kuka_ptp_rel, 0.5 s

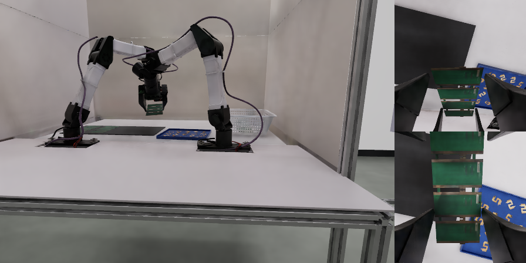R joints 66 99 75 -33 41 40, 245 30 130, 76 13 -64, 22 -97 6, 79. L joints -36 117 113 -69 -13 -48, 361 57 146, 36 2 -93, 22 -97 6, 94. Camera -890 -273 226, 98 8 -18, 8 -100 0

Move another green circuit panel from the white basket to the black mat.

R: PTP_REL {A1 0.01, A2 0.00, A3 -0.01, A4 0.04, A5 -0.08, A6 -0.02}
R: GRIP(72.8)
L: PTP_REL {A1 0.08, A2 -0.13, A3 -0.38, A4 0.26, A5 0.10, A6 0.08}
L: GRIP(42.8)
